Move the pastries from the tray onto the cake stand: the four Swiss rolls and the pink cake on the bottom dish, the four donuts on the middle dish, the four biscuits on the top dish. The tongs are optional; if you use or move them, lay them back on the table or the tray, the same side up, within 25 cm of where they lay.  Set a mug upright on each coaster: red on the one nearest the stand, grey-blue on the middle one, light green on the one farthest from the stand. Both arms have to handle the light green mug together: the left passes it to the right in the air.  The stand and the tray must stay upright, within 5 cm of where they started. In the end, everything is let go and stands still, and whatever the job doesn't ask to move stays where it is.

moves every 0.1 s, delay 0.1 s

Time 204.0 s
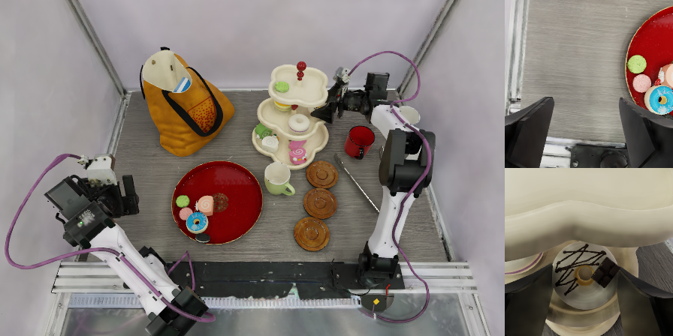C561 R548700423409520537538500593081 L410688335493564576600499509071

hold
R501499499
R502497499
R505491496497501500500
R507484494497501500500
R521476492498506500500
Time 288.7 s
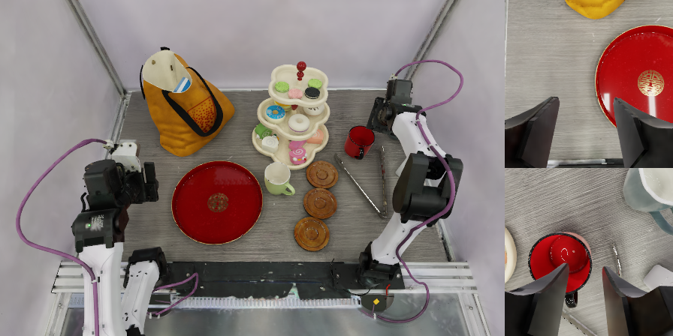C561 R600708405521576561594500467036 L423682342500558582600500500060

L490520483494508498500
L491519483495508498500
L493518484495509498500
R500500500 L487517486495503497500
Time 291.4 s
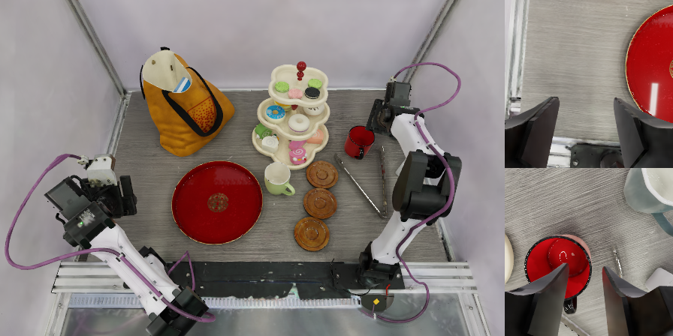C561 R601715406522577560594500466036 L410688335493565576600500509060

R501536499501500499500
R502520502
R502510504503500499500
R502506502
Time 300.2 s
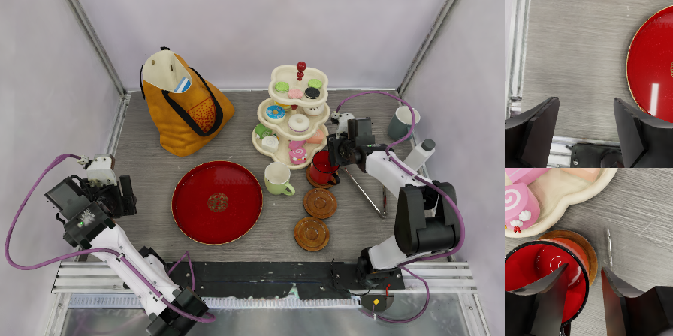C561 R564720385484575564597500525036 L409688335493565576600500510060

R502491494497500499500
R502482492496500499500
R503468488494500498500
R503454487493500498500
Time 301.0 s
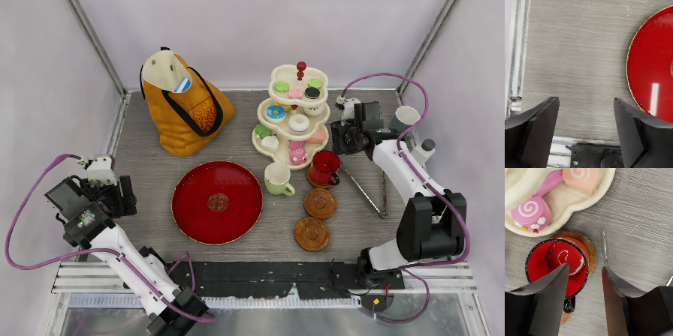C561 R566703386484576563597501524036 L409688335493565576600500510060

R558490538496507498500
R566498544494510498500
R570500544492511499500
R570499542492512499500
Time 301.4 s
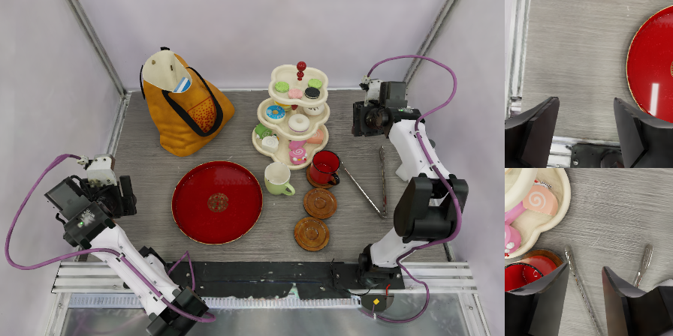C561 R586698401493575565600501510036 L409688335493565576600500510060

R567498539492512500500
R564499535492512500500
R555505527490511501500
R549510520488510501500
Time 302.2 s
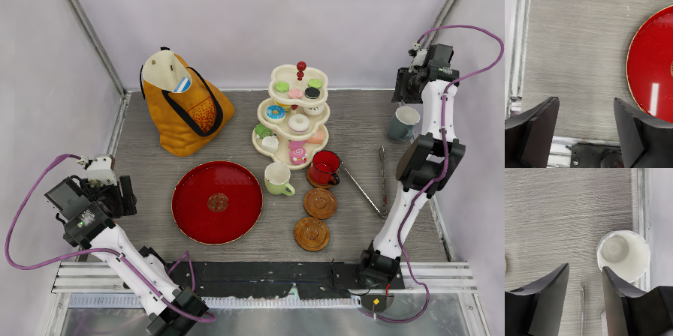C561 R620697426506576565599502489036 L409688335493565576600500510060

R509518503498502498500
R506514501498502498500
R506509500498502498500
R506508499498502498500
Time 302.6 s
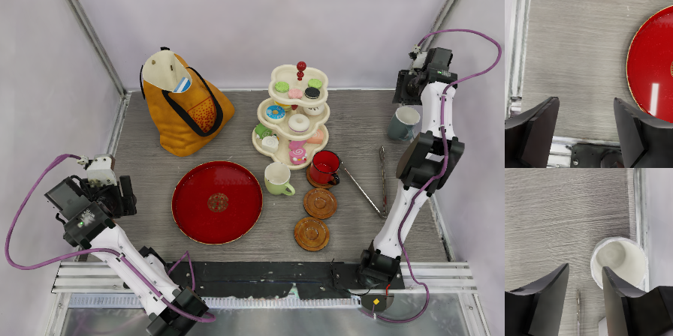C561 R620700428507575566599501488036 L409688335493565576600500510060

R505509498498502499500
R505510498497501499500
R504510498497501499500
R503508498
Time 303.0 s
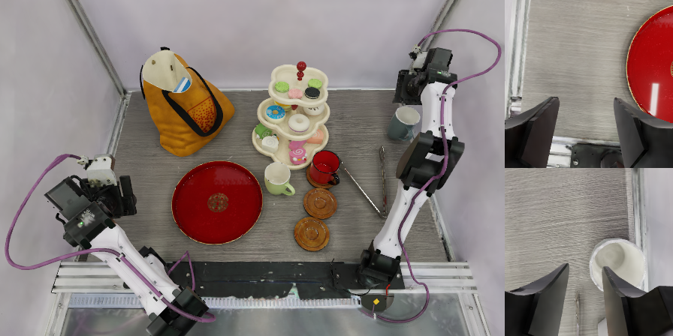C561 R621700428508575566599501488036 L409688335493565576600500510060

R503507498
R502507498
R501505499
R500503498
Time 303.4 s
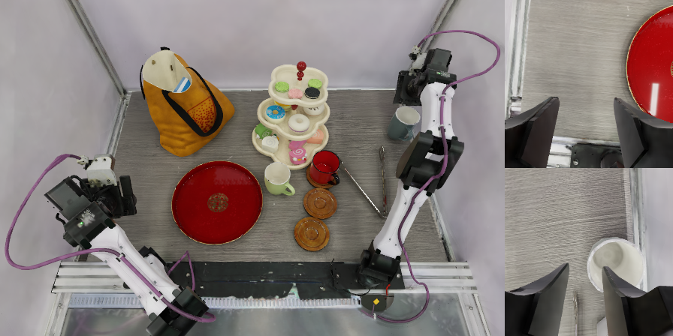C561 R622702428509576565599500487036 L409688335493565576600500510060

hold
R499498498
R499498498
R499498498
R500498499
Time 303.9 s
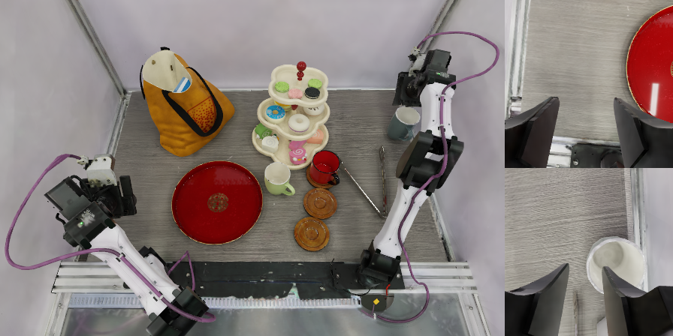C561 R622702427508576564599500487036 L409688335493565576600500510060

R500498499
R500498500
R500497500
R500497500
R502509502
R504520503501500499500
R504531504
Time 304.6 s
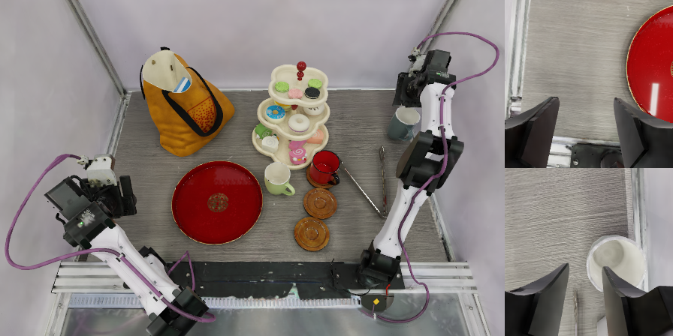C561 R622705427508577563599500487036 L409688335493565576600500510060

R505534506503500498500
R504526508505500498500
R504519510506500498500
R504505510507500497500
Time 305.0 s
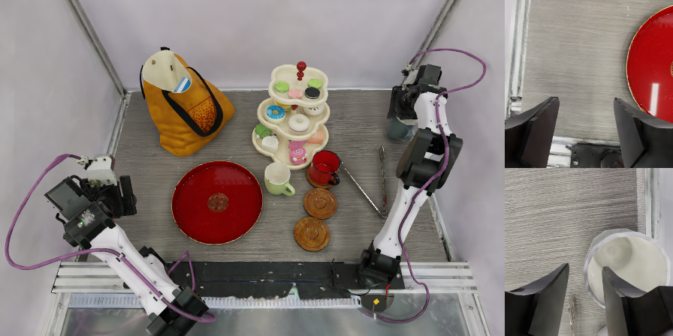C561 R621719425507580559599501486036 L409688335493565576600500510060

R504496511507500497500
R503492509506500498500
R503491508505500498500
R502491506504500498500
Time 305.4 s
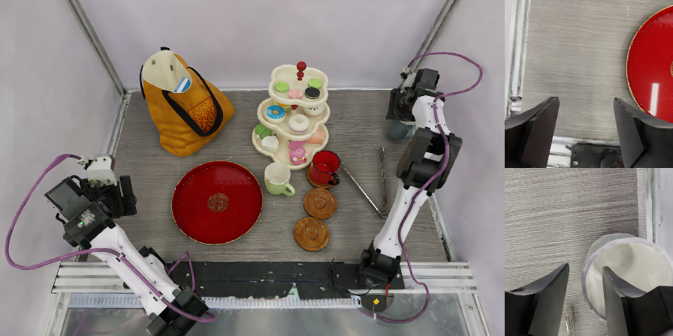C561 R622720426508579561599500486036 L409688335493565576600500510060

R502492506504500498500
R501492505504500499500
R500494503503500499500
R500495501
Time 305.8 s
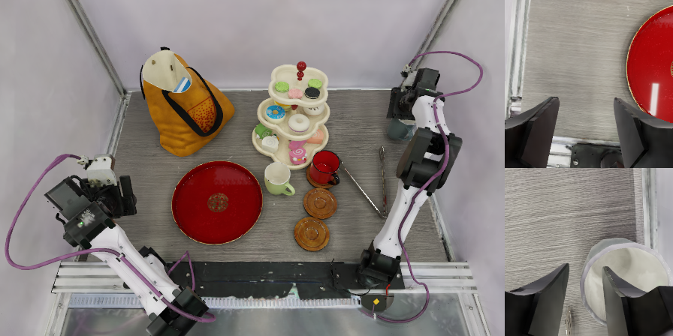C561 R623719427509577563599500486036 L409688335493565576600500510060

R500495500
R499493500
R499493500
R499493500
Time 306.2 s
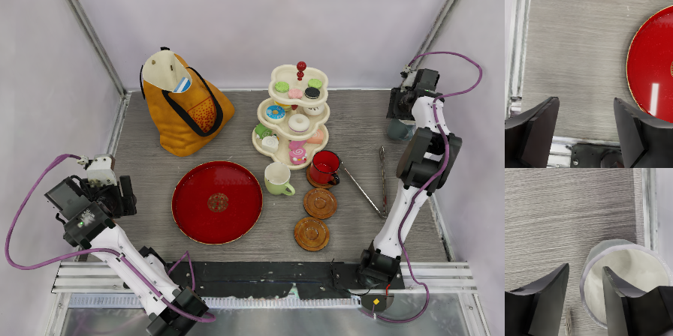C561 R622719427509577563599500486036 L409688335493565576600500510060

R499495500
R499497500
hold
R499502499
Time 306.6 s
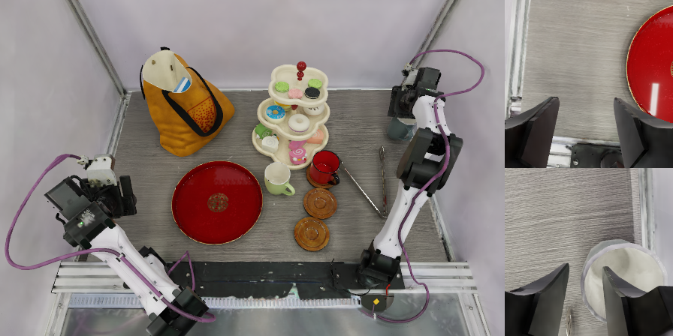C561 R623717428509576564599499486036 L409688335493565576600500510060

R499503500
R500503500
R500502499
R500502499
R499502500
R499502500
R500502500
R500502499499500501464
R500502499499500501464
R499502500499500501477
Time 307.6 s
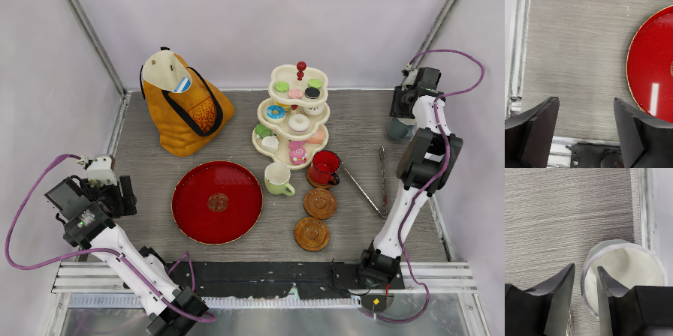C561 R622717427509576564599500486007 L409688335493565576600500510060

R500502500499499500494
R500502500499500500494
R500502500500500500494
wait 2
R499493498498500501494
R498484497
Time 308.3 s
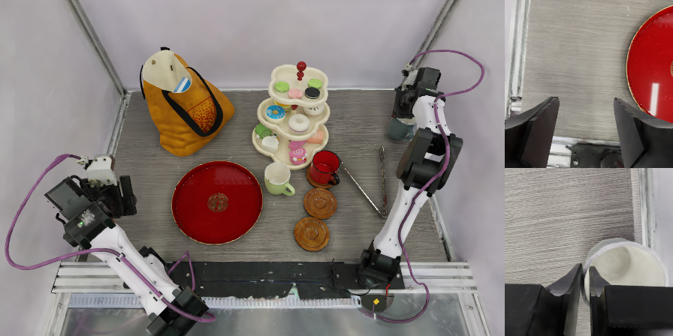C561 R622717427509576564599500486007 L409688335493565576600500510060

R496472493496499502494
R495461493497499501494
R486453493501494500494
R476452490504489499494
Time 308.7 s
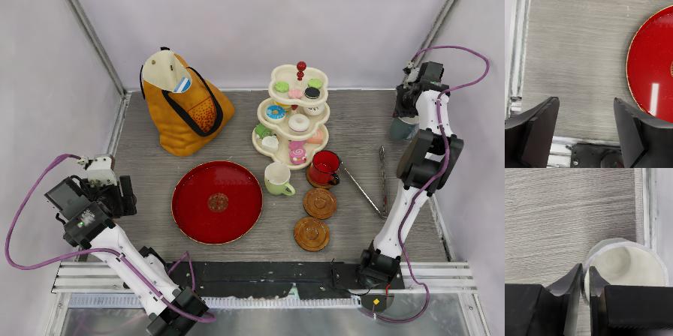C561 R621710424507581559599501486007 L409688335493565576600500510060

R460455478504483499494
R444447469506478498494
R433440460508477498494
R431438456508478499494
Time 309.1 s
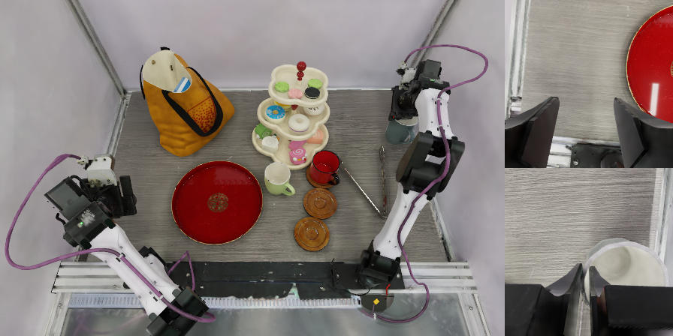C561 R609706414498584554600502500007 L409688335493565576600500510060

R436445454508483499494
R443457452506487499494
R448469447504492499494
R450475445503495500494
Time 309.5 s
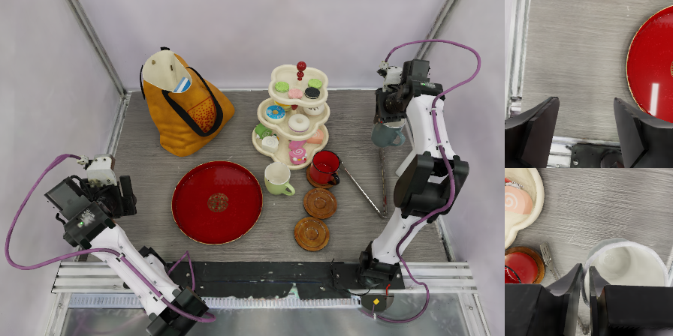C561 R592694400491582556599501515007 L409688335493565576600500510060

R453478442503499499494
R456478441504503499494
R459482440504505499494
R461486439503507500494
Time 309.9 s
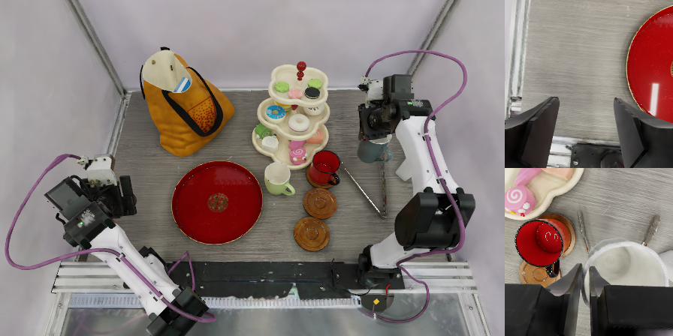C561 R574688379487583555598501521007 L409688335493565576600500510060

R461492442504507500494
R460496446504507500494
R457502458507502501494
R455504470509498503494
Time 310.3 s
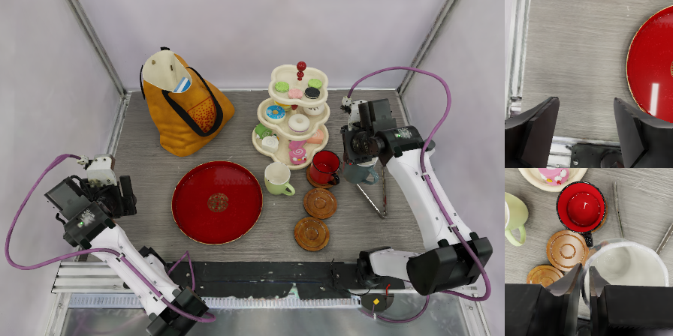C561 R558686359486582556597500524007 L409688335493565576600500510060

R453512486512492505494
R448515500516488507494
R456520509516489507494
R465522513515492507494
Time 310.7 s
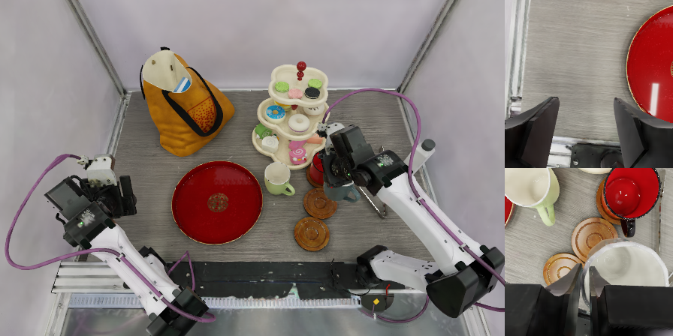C561 R545695349476580555592501539007 L409688335493565576600500510060

R483521510510497504494
R495521504505500501494
R498508505505501501494
R497499508506501502494
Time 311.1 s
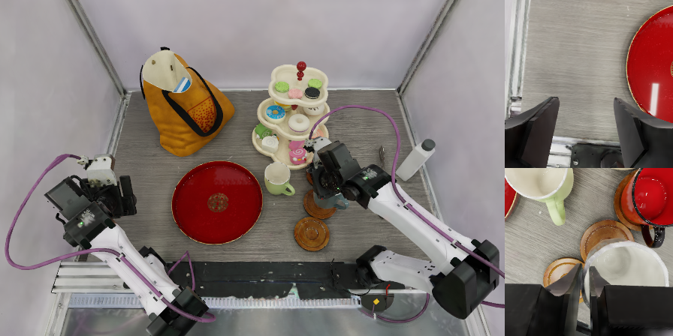C561 R543705347474581553590500543007 L409688335493565576600500510060

R495493511507501503494
R495492511508501503494
R495492511507501503494
R495492511507501503494
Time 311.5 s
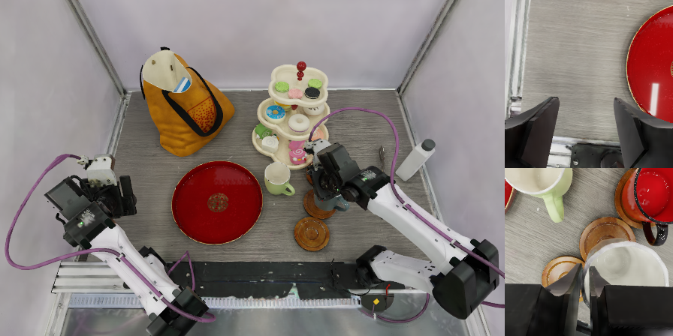C561 R542705347474580553590500543007 L409688335493565576600500510060

R496493510506501503494
R497495508505501502494
R498497505503501501494
R499499503
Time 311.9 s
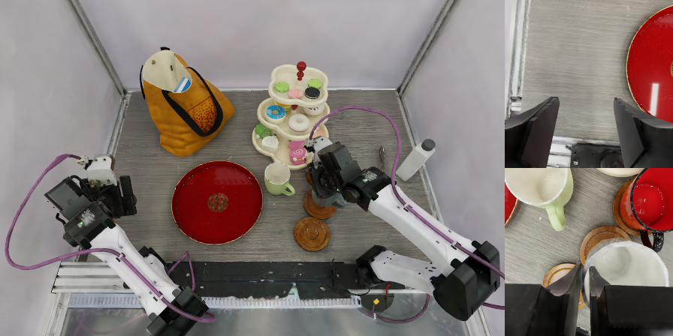C561 R542704350473577558591500542007 L409688335493565576600500510060

hold
hold
hold
hold
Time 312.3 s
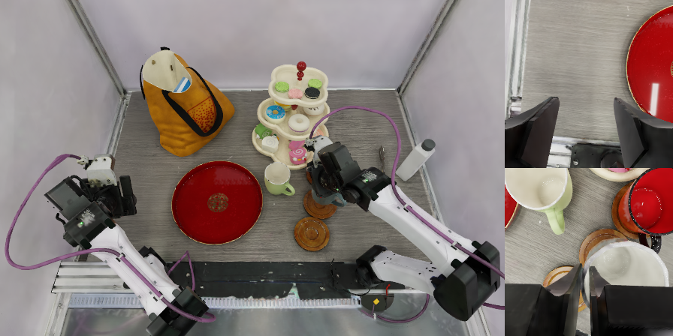C561 R541703350473576559591500542007 L409688335493565576600500510060

hold
R495508504
R490516509500500500494
R490522510
R492525508
R496521505
R497517504
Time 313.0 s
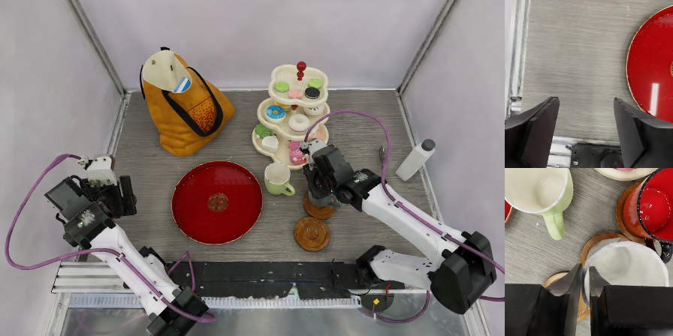C561 R540711352473577557590499543007 L409688335493565576600500510060

R497510504
R497506503
R498501503
R498501503
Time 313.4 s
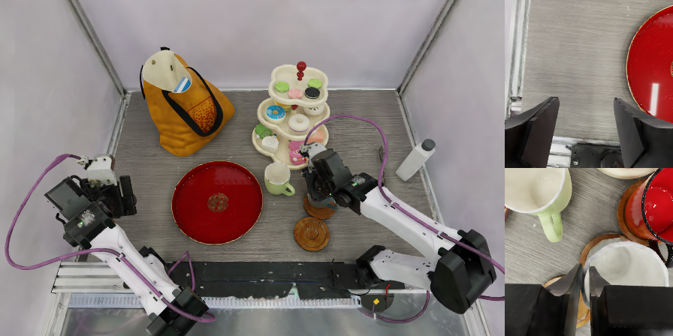C561 R539713352473576559590500543007 L409688335493565576600500510060

R499502502
R500503501
R500503501
R500502500
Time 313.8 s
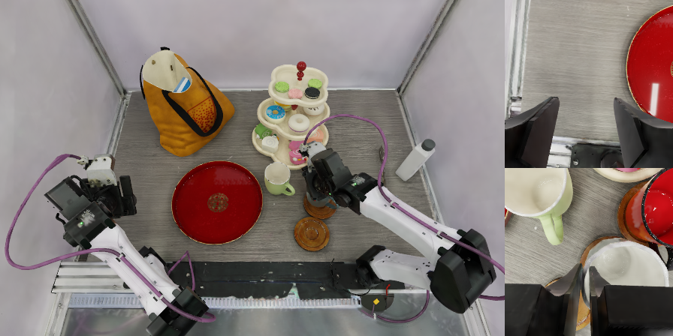C561 R539713352473576559591500543007 L409688335493565576600500510060

hold
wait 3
R501500496
R502499492
R503501490
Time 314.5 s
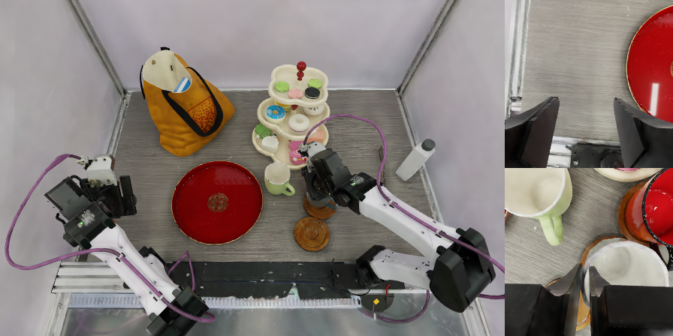C561 R539714352473577558591500542007 L409688335493565576600500510060

R503502490
R503500493
R503498496
R502498497
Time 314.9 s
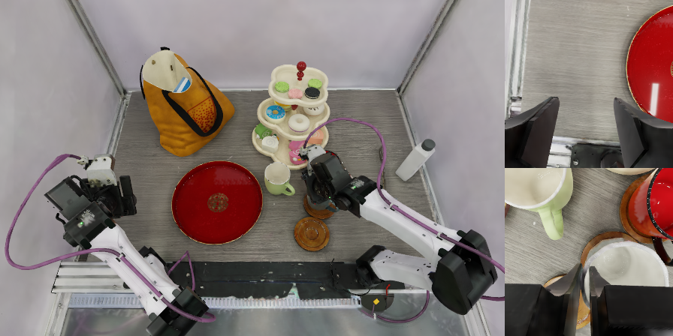C561 R539715351473577558591500542007 L409688335493565576600500510060

R502498497
R502498497
R502497497
R502498497
R501498498
R501499498
